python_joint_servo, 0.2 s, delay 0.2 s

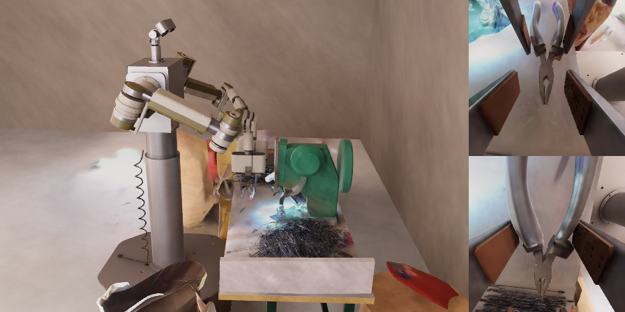R joints -26 92 -80 -116 -87 -9, 391 3 73, 1 0 -100, -100 -4 -1, 55. L joints 29 49 -107 -83 41 31, 396 80 106, 1 -65 -76, -100 -1 0, 47. Camera 522 -1837 901, -10 93 -34, 99 11 0
right.servo_j([-0.456, 1.612, -1.402, -2.029, -1.515, -0.156])
right.gripper.move(0.055)
left.servo_j([0.499, 0.858, -1.869, -1.455, 0.724, 0.540])
left.gripper.move(0.047)

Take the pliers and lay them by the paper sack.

right.gripper.move(0.014)
left.servo_j([0.550, 0.910, -1.838, -1.388, 0.708, 0.512])
left.gripper.move(0.044)
